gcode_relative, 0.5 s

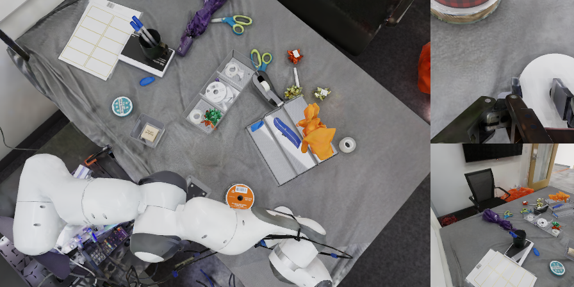R 438 -509 28, 25 52 -82, 94 -34 7, 36. Camera 264 -367 1351, 17 16 -97, 70 -72 0

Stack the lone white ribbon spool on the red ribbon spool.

G91 G1 X2.0 Y-1.8 Z9.3 A0.1 B-0.2 C0.2 S0.0
